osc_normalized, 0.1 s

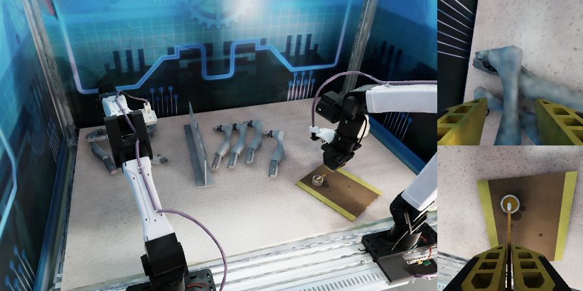R 228 -213 98, 9 4 -100, 40 -92 0, 3. L 624 338 52, 50 -38 -78, -87 -18 -47, 52. Camera -428 303 751, 77 -20 -60, -24 -97 1

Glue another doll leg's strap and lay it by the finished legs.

[0.000, 0.002, 0.001, 0.002, -0.003, 0.000, 1.00, -0.008, -0.001, -0.015, 0.000, 0.000, 0.000, -0.06]
